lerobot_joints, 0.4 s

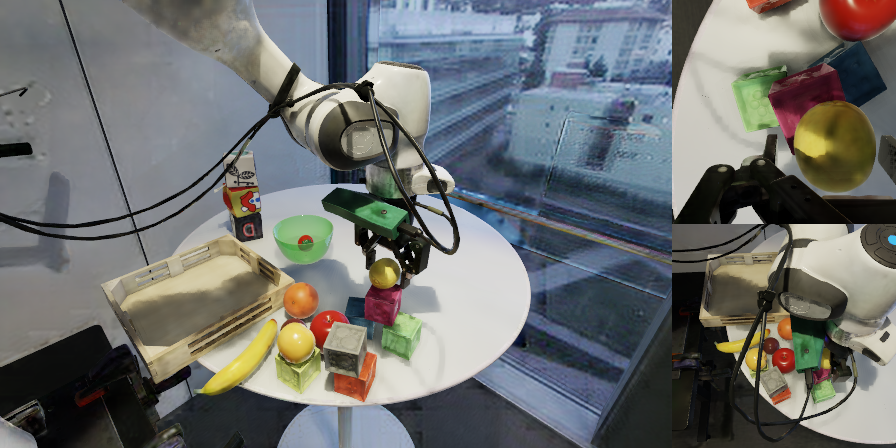R joints -9 24 -8 -111 5 135 -20, 595 -186 127, -1 -1 -100, -1 100 -1, 75. Camera 182 -487 510, 60 63 -48, 72 -69 -1
{"j1.pos": -9.4, "j2.pos": 24.3, "j3.pos": -8.3, "j4.pos": -110.7, "j5.pos": 5.1, "j6.pos": 134.9, "j7.pos": -19.9, "grip.pos": 85}

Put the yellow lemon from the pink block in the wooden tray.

{"j1.pos": -9.4, "j2.pos": 22.6, "j3.pos": -8.1, "j4.pos": -112.5, "j5.pos": 5.0, "j6.pos": 135.1, "j7.pos": -19.5, "grip.pos": 24}
